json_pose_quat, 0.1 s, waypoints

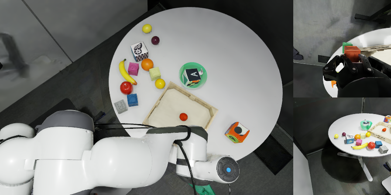R 500 -416 122, 0 1 -100, -16 99 1, 45. Camera 340 -255 1063, 18 24 -95, 78 -63 -1
{"arm": {"position": [0.500, -0.416, 0.122], "rotation": [0.003, -0.081, 0.997, 0.006], "gripper": 0.045}}

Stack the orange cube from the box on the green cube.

{"arm": {"position": [0.505, -0.422, 0.118], "rotation": [0.003, -0.084, 0.996, 0.002], "gripper": 0.004}}
